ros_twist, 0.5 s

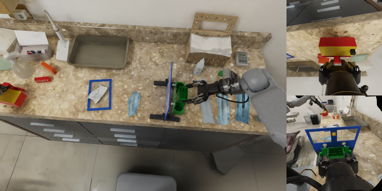R 545 -130 88, 5 78 -63, 100 -6 0, 66. L 522 704 94, 75 -12 -65, 15 99 -1, 28. Camera 176 24 821, 43 3 -90, 8 -100 0

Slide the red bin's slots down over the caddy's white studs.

right_twist: {linear: {x: 0.000, y: 0.000, z: -0.002}, angular: {x: 0.00, y: 0.00, z: 0.00}}
right_gripper: {position: 0.024}
left_twist: {linear: {x: 0.005, y: -0.126, z: 0.025}, angular: {x: 0.01, y: 0.00, z: -0.26}}
left_gripper: {position: 0.000}
